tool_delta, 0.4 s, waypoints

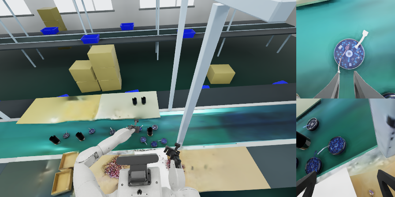R 169 1188 498, -4 62 78, 87 41 -28, 89. L -169 1235 742, 15 84 52, 96 -1 -27, 21. Camera 1291, -3 71 70, 100 4 0

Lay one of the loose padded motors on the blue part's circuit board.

L526492445501508500501
